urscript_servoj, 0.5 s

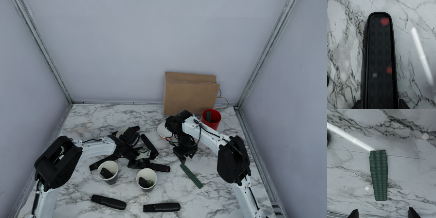R joints 38 134 120 -93 -1 1, 300 -162 84, -24 -18 -95, 60 -80 0, 49. L joints -37 126 80 -23 38 54, 304 35 15, -14 -65 -74, -98 18 2, 38. Camera -88 -29 853, 68 -2 -73, -1 -100 2
servoj([0.6672, 2.3434, 2.0882, -1.6281, -0.0140, 0.0195]) # right
rq_move(122) # right
servoj([-0.6543, 2.1922, 1.3917, -0.3983, 0.6591, 0.9460]) # left
rq_move(151) # left

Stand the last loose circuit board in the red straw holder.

servoj([0.6851, 2.3909, 1.8934, -1.3674, -0.0116, 0.0096]) # right
rq_move(119) # right
servoj([-0.6532, 2.1847, 1.3939, -0.4018, 0.6602, 0.9472]) # left
rq_move(120) # left
